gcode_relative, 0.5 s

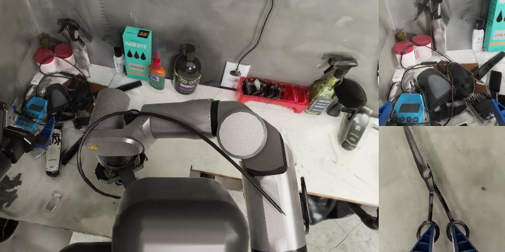R 302 80 45, -3 -6 -100, -47 88 -4, 18. L 440 318 126, 93 -25 -27, -26 -96 -2, 101. Camera -6 -2 863, 50 -10 -86, -3 -99 10

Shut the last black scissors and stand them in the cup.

T1 G91 G1 X16.4 Y22.0 Z55.8 A4.0 B-13.3 C-9.6 S0.0
